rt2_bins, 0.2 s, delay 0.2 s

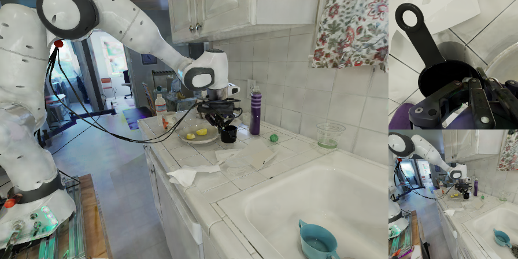R 677 -80 284, 18 14 -97, -61 79 0, 6. Camera 172 -698 614, 47 80 -37, 84 -53 -7

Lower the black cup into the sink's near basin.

0 128 128 128 128 128 128 255
